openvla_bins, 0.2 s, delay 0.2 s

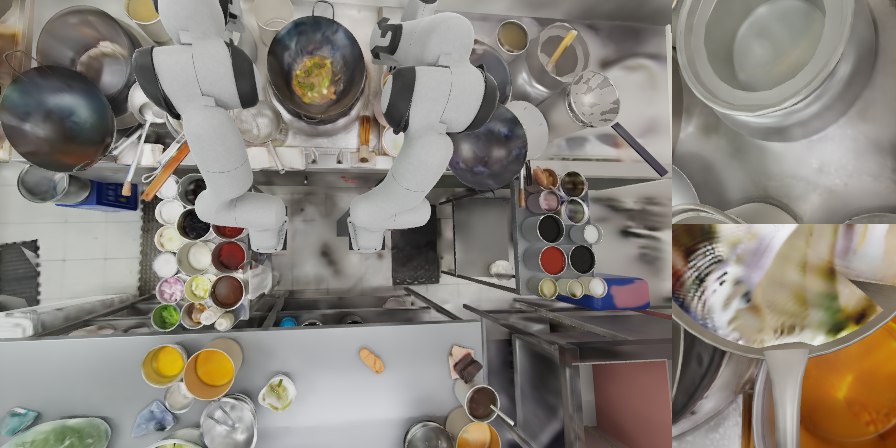R 234 -641 881, -8 2 100, 100 3 8, 11. L -452 -727 795, -41 -6 91, 91 -7 40, 26. Camera 1053, 8 -7 -99

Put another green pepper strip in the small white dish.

128 128 128 128 128 128 0 181 124 158 127 141 141 92
